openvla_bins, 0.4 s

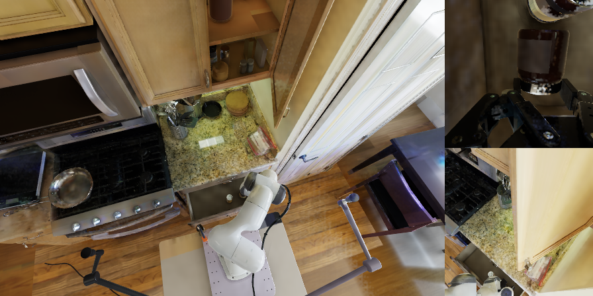R 277 356 1741, -2 43 90, -28 -87 41, 54. Camera 1400, 0 -44 -90

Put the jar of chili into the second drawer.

128 135 142 129 127 128 43
